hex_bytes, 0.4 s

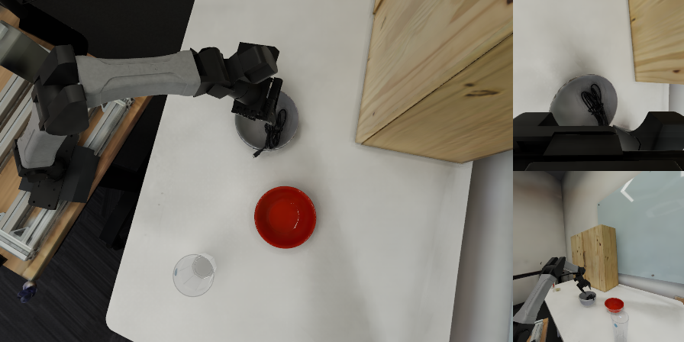R 12 790 241, 47 88 5, 83 -42 -36, 55. Camera 916, 0 99 14, 100 0 0

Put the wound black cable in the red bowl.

7F57FD8507FA80581141E
